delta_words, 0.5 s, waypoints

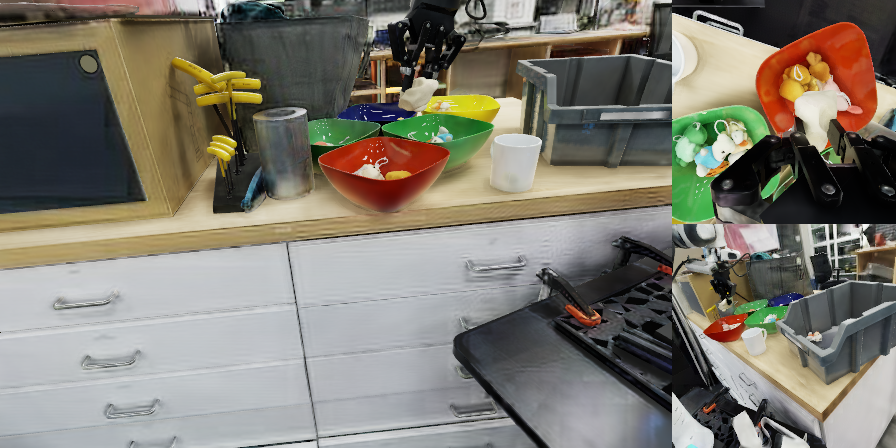R 127 112 669, -22 97 -10, -91 -24 -33, 30. Camera 305, -4 48 88, 100 7 0

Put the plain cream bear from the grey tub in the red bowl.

R left 51 down 63 near 7 ccw 3 close 30
